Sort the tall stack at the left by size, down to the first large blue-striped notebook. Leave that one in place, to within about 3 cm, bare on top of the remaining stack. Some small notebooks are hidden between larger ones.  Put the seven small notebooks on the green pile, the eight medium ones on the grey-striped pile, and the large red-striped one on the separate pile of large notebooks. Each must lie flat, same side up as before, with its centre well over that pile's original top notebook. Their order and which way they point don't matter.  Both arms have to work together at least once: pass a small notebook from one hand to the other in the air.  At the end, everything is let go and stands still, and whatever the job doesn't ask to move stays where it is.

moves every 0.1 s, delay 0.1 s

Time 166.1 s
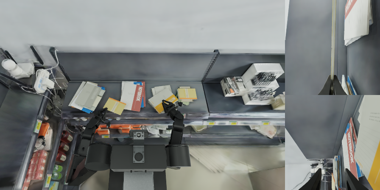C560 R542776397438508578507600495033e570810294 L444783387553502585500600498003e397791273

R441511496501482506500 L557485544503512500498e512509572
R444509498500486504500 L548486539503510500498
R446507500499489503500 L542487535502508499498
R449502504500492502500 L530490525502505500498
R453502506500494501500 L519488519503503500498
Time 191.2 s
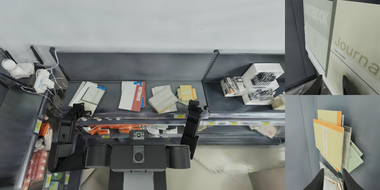C560 R602788404498556583501583444026e593799308 L393790395512559580492581442029e375770284

L505492503
L505492503
L505493503
L504494503
L502496502
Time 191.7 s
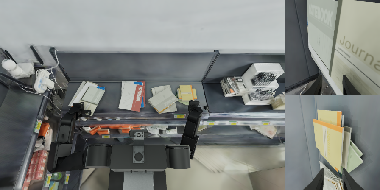C560 R602788404498556583501583444026e593799308 L394788395512558581491582443029e375769284

L501498501
hold
hold
L502500495503500499500
L503499491506500498500
L502504476511500498500
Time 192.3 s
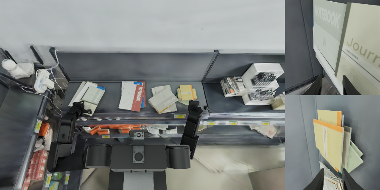C560 R602788404498556583501583444026e593799308 L395785396513553583491585447029e376770282

L503508467516499497500
L499513460517499495500
L494511461519499495500
L486512464517497496500
L484517468515497495500
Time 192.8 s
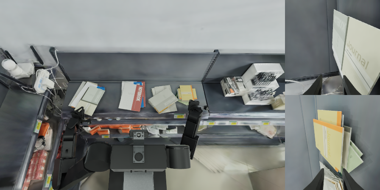C560 R602788404498556583501583444026e593799308 L397783382519518596495598482029e386778260

L483531478510496496500
L484545485504495497500
L489544493501496498500e516512497
L495539499499498498500e510510503
L500524508
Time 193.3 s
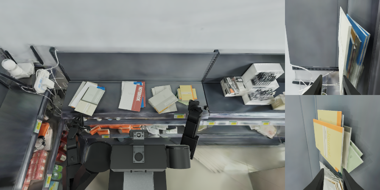C560 R602788404498556583501583444026e593799308 L394792375517498598499600502029e398786252

L501511516
L504503517
L503504514
L500507507
L498507502
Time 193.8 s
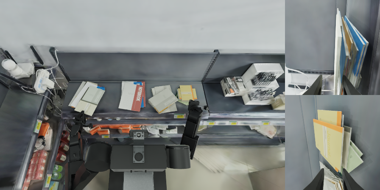C560 R602788404498556583501583444026e593799308 L396793382517498598500600503029e399789258

L496508499
L497508499
L497508499
L497508499
L498506499
L499504499
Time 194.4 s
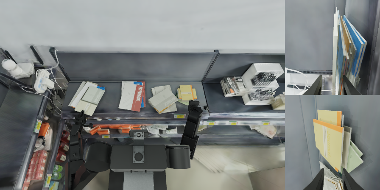C560 R602788404498556583501583444026e593799308 L396794382517499599500600502029e399789258

L499503499
L499502499
hold
hold
hold
L500500500500500500471
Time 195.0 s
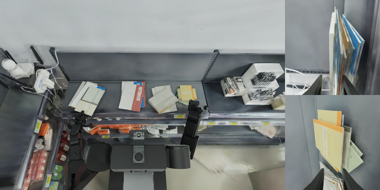C560 R602788404498556583501583444026e593799308 L395795382517499599499600501029e399789258

L500500500500500500471
L500500500500500500485
hold
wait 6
R494498499501499500508 L500493498501500500498
R488496498503497500508 L500486497502500500498
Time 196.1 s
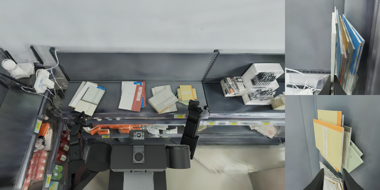C560 R602788404498556583501583444028e593799307 L395795382517499599499600501003e399789258

R473492495508493500505 L509479493503500499498
R461489492511490501500 L518473488504501499498
R450492486512488503500 L539475483503504500498
R448489486514488503500 L553480480502505500498
R446489487513486503500 L567483486501507500498
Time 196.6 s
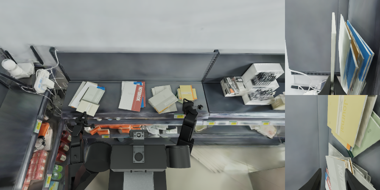C560 R586782403485540590507591460033e585804303 L403789378517499599499600502003e400788255

R445492488512484504500 L574484494501508499498
R445497490510483504500e472510484 L574479507503509498498
R441502491508482504500e473508486 L570478516503509498498e504516532
R441504494507481505500 L568474526505508499498e504519546
R443506493506480504500 L567475526504509500498
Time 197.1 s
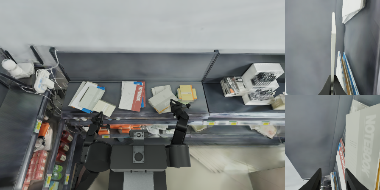C560 R558776399456517588509598485033e571809296 L435787381527503596499600497003e405794260

R444509495504481505500 L566478526504509498498
R441512495503480507500 L566477526504508497498
R442511496503481506500 L564480526503507498498
R444512496501483506500 L561481526503507498498
R445510498499486505500 L552485522502507498498e520508547
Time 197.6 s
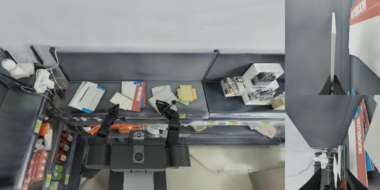C560 R530776396428502570504600500033e565810296 L465781394538501592498600499003e413803284

R446507500499489503500 L543491520501505499498e517504540
R450504503499492501500 L528493514501503500498
R454502506499494500500 L520493510501502499498
R463502510499497501500 L510494505
R471504513e497497517 L504495503
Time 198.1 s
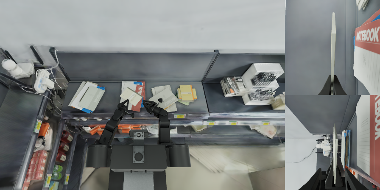C560 R507777397419500558500600500033e557811301 L481778401544501590499600499003e420805298

R479504512e505497516 L502495502
R483505508499497498500 L502495502
R495507505 L502495502
R500507503 L502494501
R502506501 L502495501
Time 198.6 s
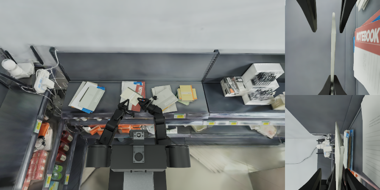C560 R498776401418499557498600500033e555810306 L481778401544501590499600499003e420805299

R502506500 L501497500
R502505500 L501497500
R502505500
R502505500
R501503500
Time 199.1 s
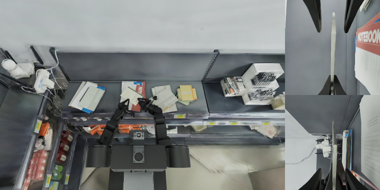C560 R498777401418500557500600500033e555810306 L481778402544500590499600500003e420805299

hold
hold
hold
R500501500500500500467
R500501500500500500467
R500501500500500500481
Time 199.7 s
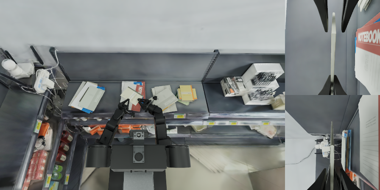C560 R499778401418500557500600500011e556810306 L482778402544500590499600500003e420805299

hold
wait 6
L500500500500500500528
L500500500500500500528
L500501500500500500520
R500498499
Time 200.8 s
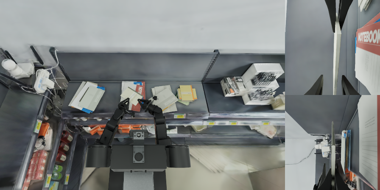C560 R498778402418501557500600499003e556810306 L482777402544500590499600500028e420805299

R500497499
R500497500
R500498500
L496501492
L492501484
R506499496500502500498 L479503481497499501500
R513499493500504500498e514501490 L467507482493498503500
R531498487501508500498e520502478 L449505499490495507500
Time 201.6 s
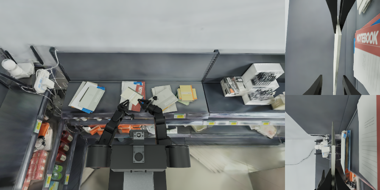C560 R499778401419500559500600499003e557810305 L479778397545503590500600497029e418804297

R544500482501510499498 L442502511487493508500
R555498491500515500498 L436498520487492508500
R562495503500518500498 L435490524489492508500e465477525
R566493511500518499498 L433494524488492508500e464474525
R567493513500518499498 L431500524486492509500
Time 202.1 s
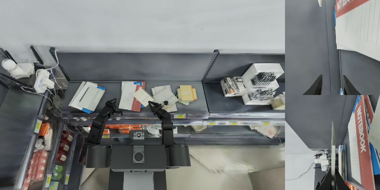C560 R522779399434503575501600497003e564810295 L454781402535532588490595470029e405797301

R567494514500518499498 L430504524486490506500
R566495514500518499498 L432503524488491505500
R565494515500518499498 L431508521490491503500
R566494516499519499498 L429509520492490502500
R567497516498518500498 L435513516493491502500
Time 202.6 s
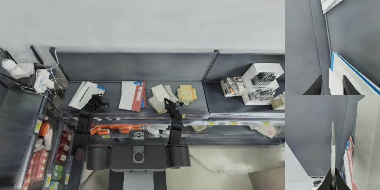C560 R553778406460506592502600494003e569810295 L425784412521552583487585449029e393786309

R566499516498517500498 L442511514495492501500e475475498
R566504516498517499498e505497515 L459513509497494501500e482482496
R563507514497515499498e505497516 L474516504497497502500
R560513512496513501498 L488513501
R560515511495512500498 L493508499
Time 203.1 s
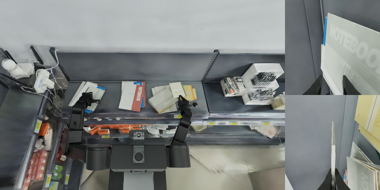C560 R583780414486511598501599489003e572808301 L407789417514556582491583445029e385779309

R551521508494509500498 L493503498
R541523507495507500498 L493503498
R523523504495504501498 L494502498
R512521502496503501498 L494503498
R506509501 L494502499
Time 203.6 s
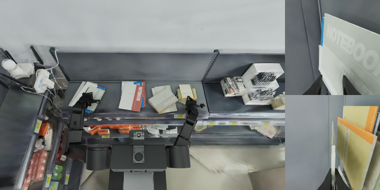C560 R600790417496519598500598481003e578806303 L407790417514557581491583444029e385779309

R503505500 L495501499
R503503499 L497501499
R502503499
R502502499
R503502499
R502502499
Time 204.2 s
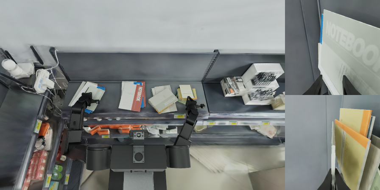C560 R601791417497520598501598480003e578806303 L405790417513557581491582444029e385778308

R501502500
hold
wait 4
R499500500500500501524 L500506500
R499501500500500501524 L500512500
R499500500500500500518 L500512499
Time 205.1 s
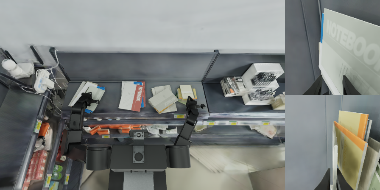C560 R602791417498520598500598480016e578806303 L405790418513556582491583445029e384778308

L501508498
L500502495
L499503490
L496503480
L493504473
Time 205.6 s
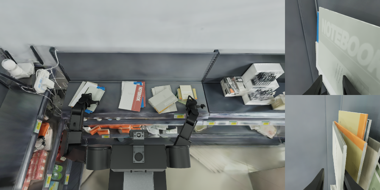C560 R602791417498520598500598480026e577807303 L404792416512556582490583445029e384778305

L492503471
L493503472
L496503478
L499503484
L501502491
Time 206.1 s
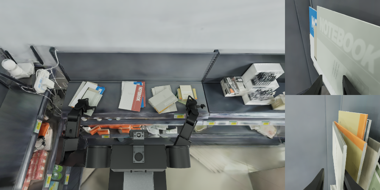C560 R602791417498520598500598480026e577807303 L400792405512556582490583445029e381778294

L503503495
L503499497
L503496497
R500498501496500500500 L503488493501501499500
R500496501491500500500 L502482491503501498500
